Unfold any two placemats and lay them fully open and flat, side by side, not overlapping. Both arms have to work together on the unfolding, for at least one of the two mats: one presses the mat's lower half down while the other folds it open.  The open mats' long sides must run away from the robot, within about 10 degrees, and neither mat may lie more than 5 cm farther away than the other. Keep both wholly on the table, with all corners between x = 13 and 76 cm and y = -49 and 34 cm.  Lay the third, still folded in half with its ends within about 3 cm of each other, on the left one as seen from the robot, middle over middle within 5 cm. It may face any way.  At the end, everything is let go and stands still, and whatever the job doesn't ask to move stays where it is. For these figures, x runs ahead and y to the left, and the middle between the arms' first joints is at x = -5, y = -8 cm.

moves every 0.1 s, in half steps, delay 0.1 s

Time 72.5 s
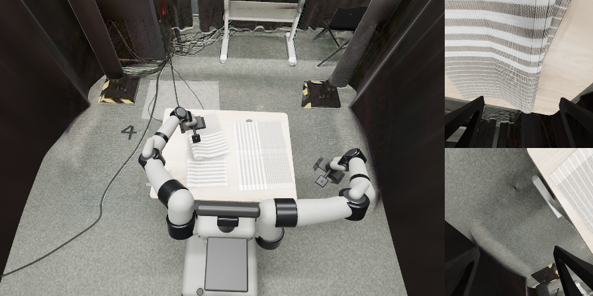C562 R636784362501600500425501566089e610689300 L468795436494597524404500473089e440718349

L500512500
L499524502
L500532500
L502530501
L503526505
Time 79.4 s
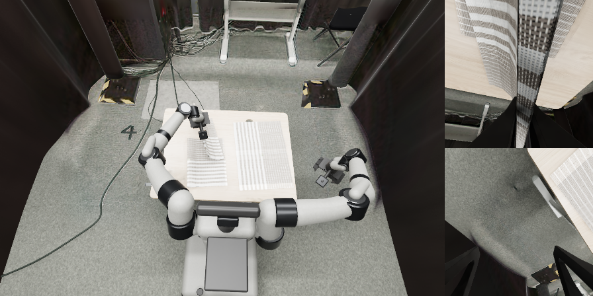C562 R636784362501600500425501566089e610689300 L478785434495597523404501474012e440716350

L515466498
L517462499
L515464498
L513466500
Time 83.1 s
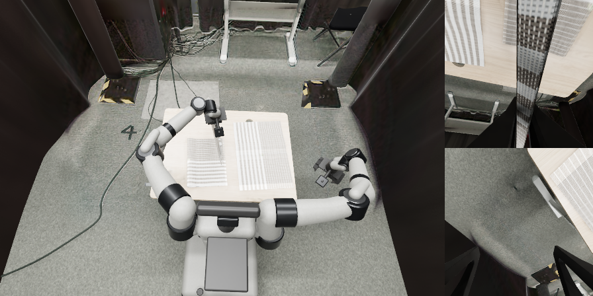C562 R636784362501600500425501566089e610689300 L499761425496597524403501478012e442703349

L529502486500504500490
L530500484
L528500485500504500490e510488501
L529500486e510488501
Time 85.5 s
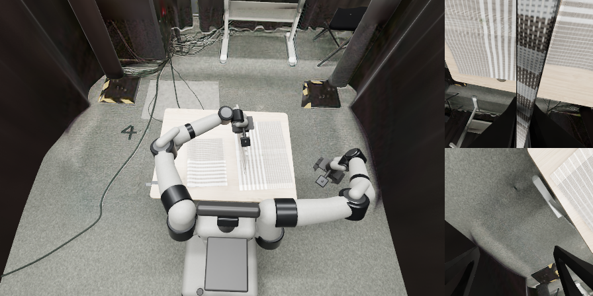C562 R636784362501600500425501566089e610689300 L533760412506597524401509487012e454702353

L528502485500504500490
L530504484
L529504486500504500490
L528504485
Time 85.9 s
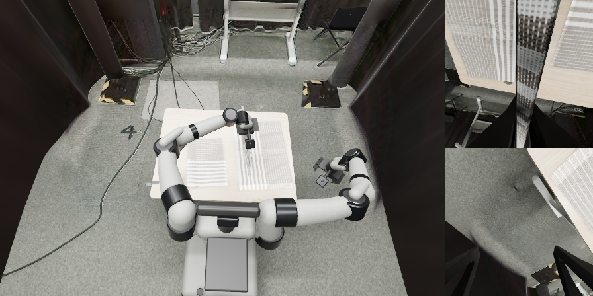C562 R636784362501600500425501566089e610689300 L540760410508597524401511489012e457703354

L525504487500504500490
L525504487
L525504487500504500490
L527504487
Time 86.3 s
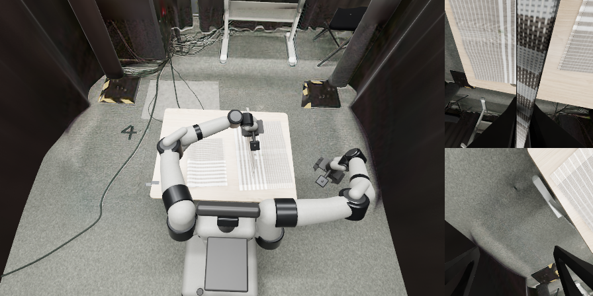C562 R636784362501600500425501566089e610689300 L546760407510597524401512492012e460703355

L524504489501502498490e516494501
L524504489e516494501
L526502491500502500490
L529500488500504500490
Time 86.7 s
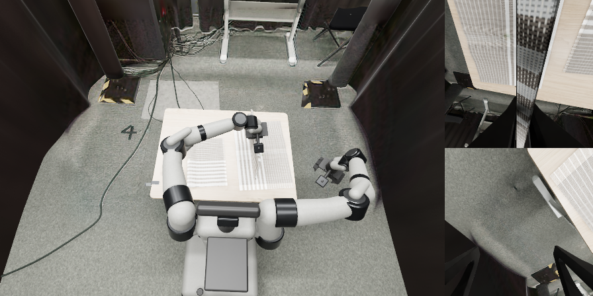C562 R636784362501600500425501566089e610689300 L550761405510596524401512493012e463703355

L529498486
L526500489501502498490
L526500491
L526502489501502498490
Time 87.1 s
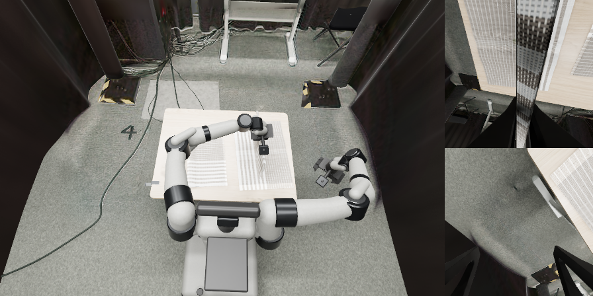C562 R636784362501600500425501566089e610689300 L557760402513596524401514495012e467703356

L529502488
L527502487500504500490
L526502489
L526504489500504500490
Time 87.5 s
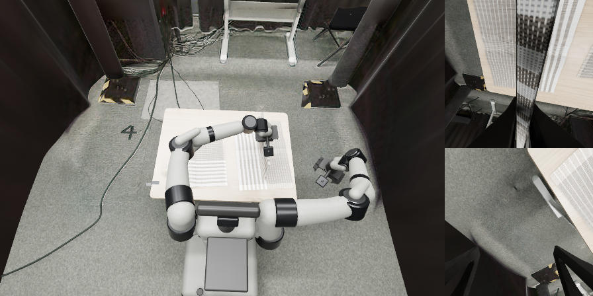C562 R636784362501600500425501566089e610689300 L562759400514596524401515497011e470704356

L526504489
L527504487501502498490
L527504487
L526504489501504498490
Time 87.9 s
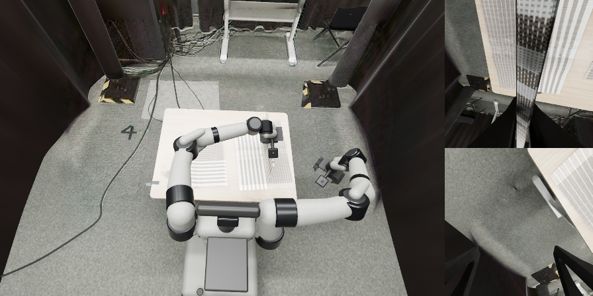C562 R636784362501600500425501566089e610689300 L568759398516596524401516498011e474704356

L526502489
L527504487
L528504485499504497490
L525512487
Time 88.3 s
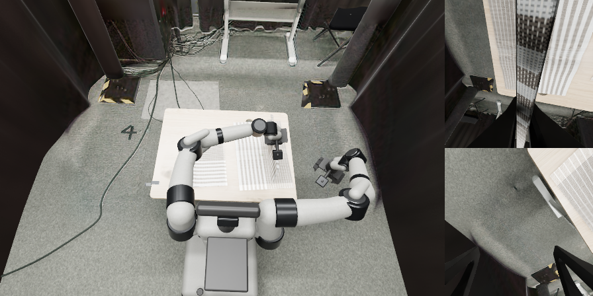C562 R636784362501600500425501566089e610689300 L573759396517596524402518500011e478705356

L518522489
L518524489501504498490
L519526487
L517524486
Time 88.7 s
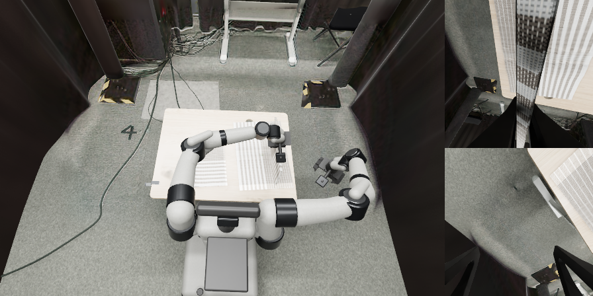C562 R636784362501600500425501566089e610689300 L578762394519595524402519502011e481707356

L517522486501502498490
L502522492
L486526498
L476528503
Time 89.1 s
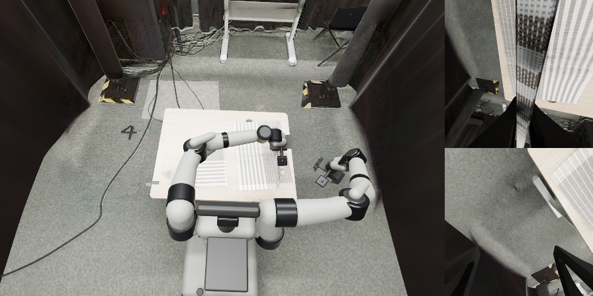C562 R636784362501600500425501566089e610689300 L580766392520595524402520503011e482709356

L474528502
L476526503
L477526501
L476528503
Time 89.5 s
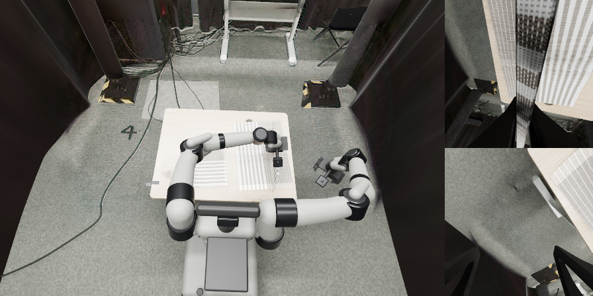C562 R636784362501600500425501566089e610689300 L576770393520595524402520502011e478710356

L477528501
L475528501
L475526501
L474526502
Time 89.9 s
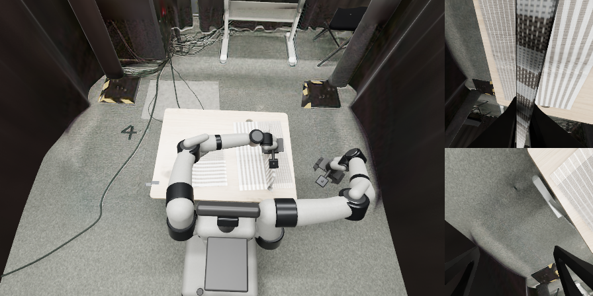C562 R636784362501600500425501566089e610689300 L572775393520595524402520502011e475711357

L472526502
L473528500
L473528500
L475528501
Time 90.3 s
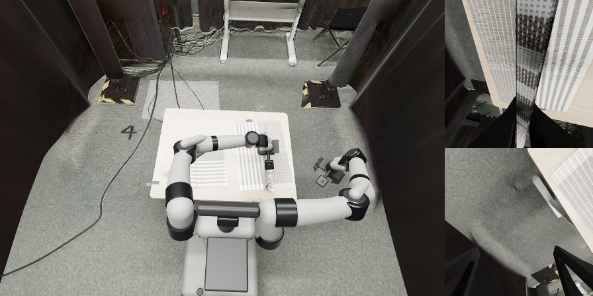C562 R636784362501600500425501566089e610689300 L567779393520595524402520502011e472713356

L475526501
L475526499
L475526499499500504490
L473526498
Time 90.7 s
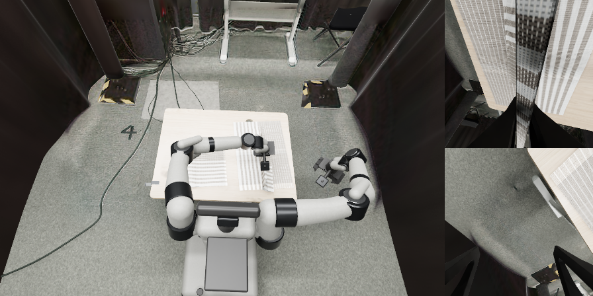C562 R636784362501600500425501566089e610689300 L563783393520595524402520502011e468714356

L473526498e482518499
L473528500499502504490e480520498
L473530498
L473528498
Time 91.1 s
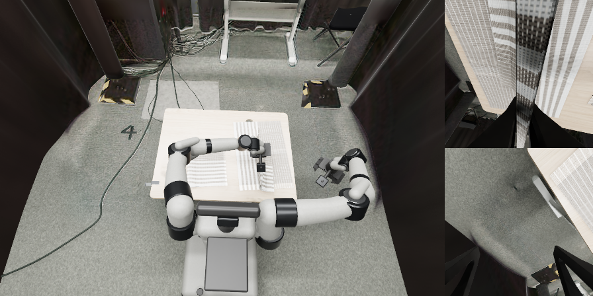C562 R636784362501600500425501566089e610689300 L559788394518595524402518502011e466716356

L471528499499500504490
L472528496498500506490
L476528495500502506490
L476528495500502508490
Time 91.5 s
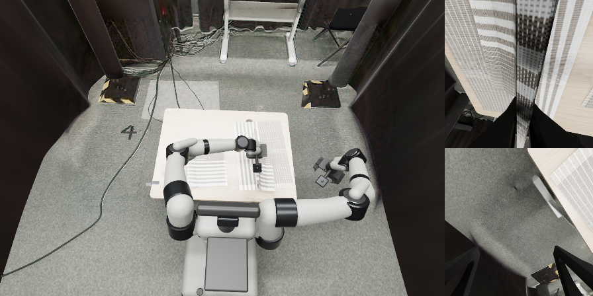C562 R636784362501600500425501566089e610689300 L555792394516596524401516502011e464717356

L474528496498500508490
L472528496500500508490
L470530497499502510490
L470530497499500510490
